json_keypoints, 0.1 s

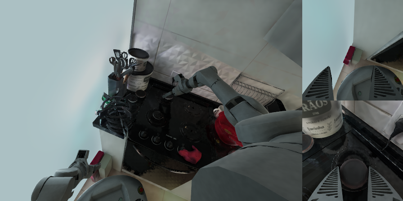R 607 -533 46, 48 8 -87, 15 -99 0, 81. L 349 80 -183, 40 -14 -90, -34 -94 0, 119. Base. Head -26 48. Camera 60 -1 662, 59 -42 -69, -38 -90 22
{"right": {"points": [548.8, -542.7, 150.3, 598.8, -483.1, 45.8, 614.5, -583.1, 45.4]}, "left": {"points": [300.9, 97.0, -74.5, 325.4, 14.3, -183.0, 372.6, 144.9, -183.0]}, "base": [0.0, 0.0, 0.000], "head": [-0.450, 0.836]}

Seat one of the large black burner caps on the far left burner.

{"right": {"points": [557.5, -540.7, 150.7, 609.6, -492.7, 46.3, 621.5, -569.4, 45.9]}, "left": {"points": [300.8, 97.0, -74.7, 325.3, 14.3, -183.3, 372.5, 144.9, -183.3]}, "base": [-0.1, 0.0, 0.000]}
